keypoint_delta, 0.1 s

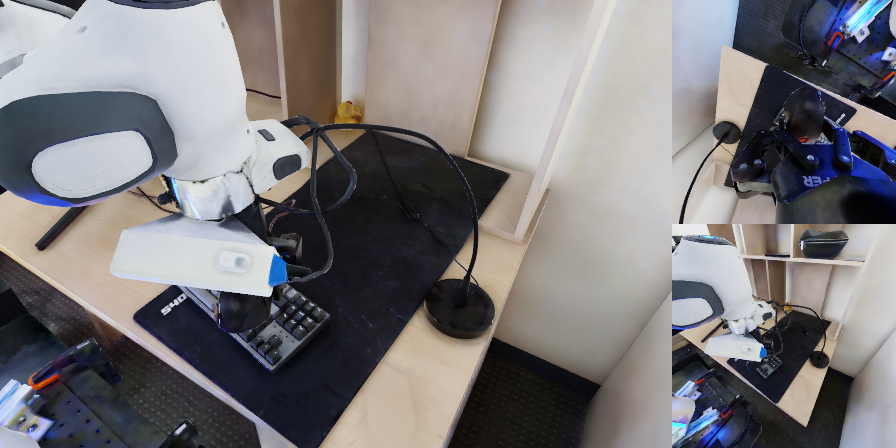R -106 405 359, 3 99 14, -98 1 19, 68. Camera 609, 0 65 76, 100 0 0

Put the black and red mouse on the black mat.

R456498516457502496536500487
